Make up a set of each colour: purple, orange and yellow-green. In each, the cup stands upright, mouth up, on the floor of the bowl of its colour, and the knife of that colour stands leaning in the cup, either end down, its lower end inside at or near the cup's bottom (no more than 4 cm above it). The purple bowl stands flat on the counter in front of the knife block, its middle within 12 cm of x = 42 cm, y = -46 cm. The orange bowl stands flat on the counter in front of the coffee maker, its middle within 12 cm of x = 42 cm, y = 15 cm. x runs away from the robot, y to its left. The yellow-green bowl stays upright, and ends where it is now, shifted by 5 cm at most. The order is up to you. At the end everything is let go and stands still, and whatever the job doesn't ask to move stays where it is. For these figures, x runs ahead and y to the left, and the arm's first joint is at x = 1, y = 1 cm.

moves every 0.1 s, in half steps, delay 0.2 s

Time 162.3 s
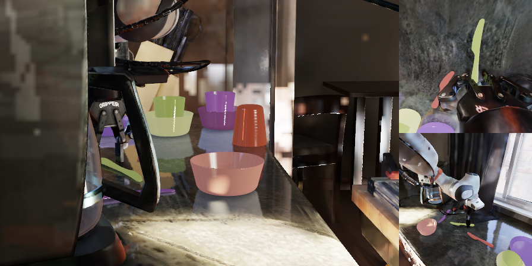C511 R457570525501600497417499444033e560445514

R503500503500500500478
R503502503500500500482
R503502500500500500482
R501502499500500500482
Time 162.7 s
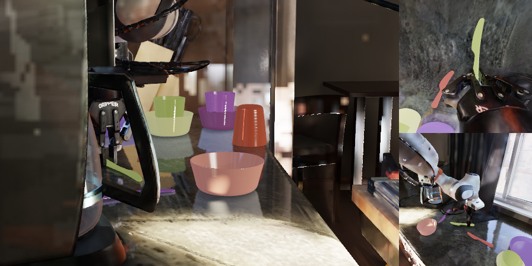C511 R457570525501600497417499444019e560445514

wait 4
R503486497
R501470499
R506432517
R513394536501502501490
R524368563506504503490
R536354579509504502490
R546358591516506504490
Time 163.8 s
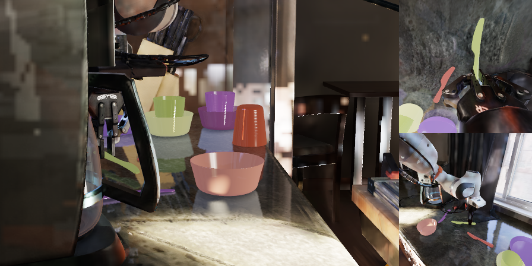C511 R456563529499600498416498445019e563442514

R554366598520508505490
R558378602527512506490
R562386604530516506490
R564392605536520508490
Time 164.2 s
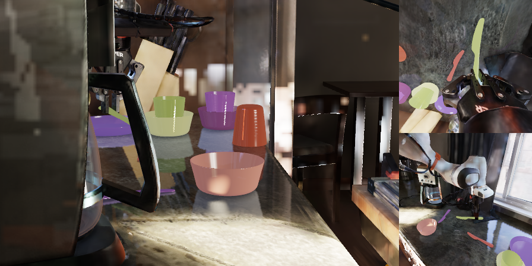C511 R458544544493600507415498448019e572436515

R564396608537522510490
R564402611542524511490
R560406612544526514490
R554422601543524515490
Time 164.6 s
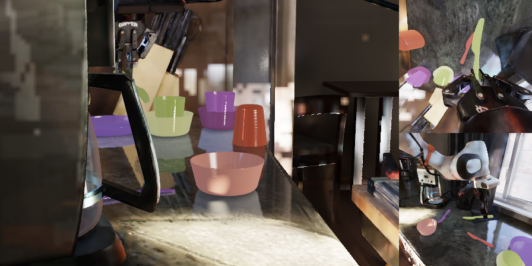C511 R463529562491596526410503457019e580431515

R548434590540522515490
R543446583539520514490
R539452582540520512490
R537458583540520512490
